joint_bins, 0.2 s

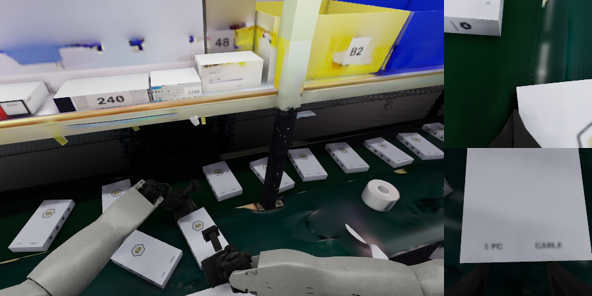R joints -51 -32 90 109 -97 -27 -59, 464 79 33, 48 28 -83, 50 -86 0, 55. L joints 32 39 -44 -78 14 31 50, 656 162 24, 24 -60 -77, -90 -42 5, 0. Torso joints -345. Base. Camera 156 59 717, 78 1 -62, 1 -100 0

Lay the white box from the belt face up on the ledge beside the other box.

129 127 129 131 128 130 125 158 127 129 127 125 128 129 128 0 128 128 128 128
